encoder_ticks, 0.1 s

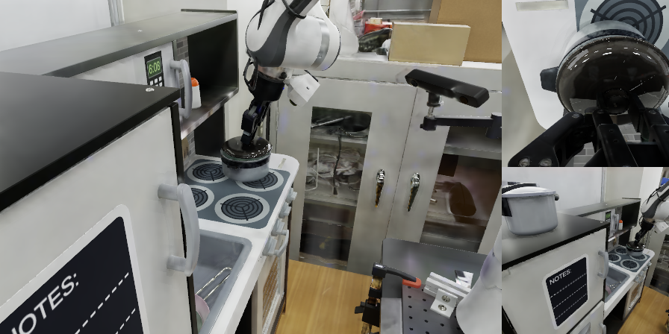R joints -38 10 9 -131 17 157 -43, 532 -280 100, 32 -2 -95, 4 100 -1, 27. Camera 256 541 464, 28 -84 -46, -95 -31 0
1617,2165,2150,555,2240,3836,1558,27

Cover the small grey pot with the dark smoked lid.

1614,2183,2154,564,2250,3848,1544,0
